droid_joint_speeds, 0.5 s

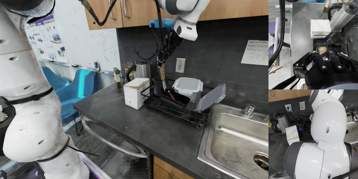R joints -29 -1 -2 -104 27 94 59, 507 -164 332, 10 49 -87, 99 -10 6, 27. Camera -64 -407 504, 71 53 -45, 57 -82 -7

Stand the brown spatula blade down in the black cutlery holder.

[0.01, 0.00, 0.01, -0.04, -0.02, 0.06, 0.01, 1.00]
